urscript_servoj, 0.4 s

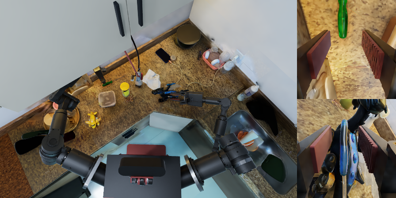R joints -98 90 132 -111 90 95 -115, 437 -188 127, 24 89 -39, 77 8 64, 36. L joints 23 65 -59 -66 -58 109 14, 565 341 111, 0 0 -100, -87 -50 0, 43. Camera -2 -18 1294, 33 0 -94, 2 -100 0
servoj([-1.7075, 1.5647, 2.3121, -1.9305, 1.5648, 1.6570, -2.0125]) # right
rq_move(147) # right
servoj([0.4027, 1.1371, -1.0324, -1.1541, -1.0173, 1.8975, 0.2422]) # left
rq_move(126) # left

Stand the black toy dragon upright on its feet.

servoj([-1.7487, 1.5046, 2.4200, -1.9448, 1.6728, 1.7327, -1.9791]) # right
rq_move(78) # right
servoj([0.4105, 1.1348, -1.0351, -1.1602, -1.0173, 1.8957, 0.2385]) # left
rq_move(124) # left
